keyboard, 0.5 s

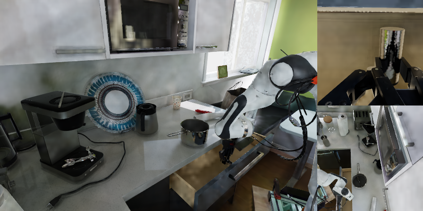R 407 675 806, 1 100 -3, -80 -1 -60, 33. Camera 561, 0 36 93, 100 0 0

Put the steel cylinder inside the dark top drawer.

> f15 x33
